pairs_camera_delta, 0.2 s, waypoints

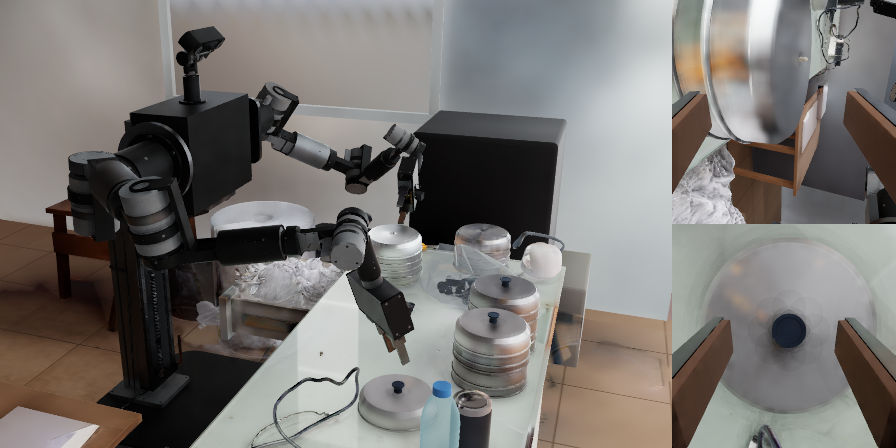R 116 242 1450, 30 83 46, 43 31 -85, 44. L 181 -34 2136, -24 66 -71, -10 -75 -66, 56. Camera 852, 0 -94 -34

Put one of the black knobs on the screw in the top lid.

R: position x=+0 y=+0 z=+0 rotation rx=+0.3 ry=+0.1 rz=-0.1 grip=+1 | L: position x=+1 y=-35 z=-9 rotation rx=-0.4 ry=-0.2 rz=+0.5 grip=+1
